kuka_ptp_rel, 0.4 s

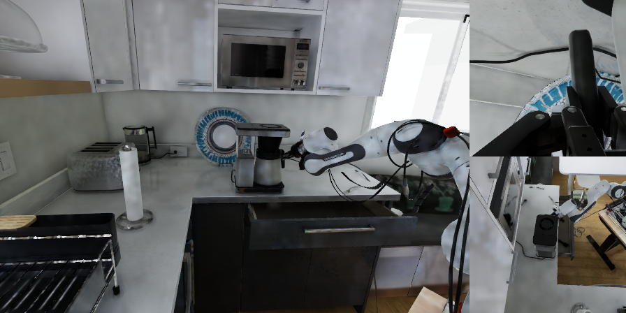R joints -53 58 41 -76 -51 175 5, 851 -319 340, 81 -11 -57, 7 99 -9, 18. Camera 62 627 716, 76 -58 -30, -60 -80 3

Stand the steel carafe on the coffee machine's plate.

PTP_REL {A1 0.06, A2 -0.02, A3 -0.10, A4 -0.04, A5 -0.07, A6 0.05, A7 0.10}
GRIP(0.2)
